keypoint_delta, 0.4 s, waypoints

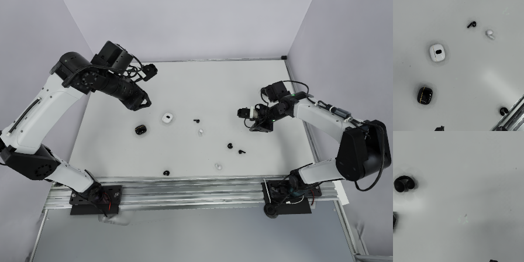R 229 762 459, -41 90 17, 16 -11 98, 47. L -185 547 429, 36 88 31, 68 -2 -73, 41. Camera 876, -1 87 49, 100 2 0

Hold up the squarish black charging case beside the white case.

R499470476501494468476505459 L495491494495500504502498499
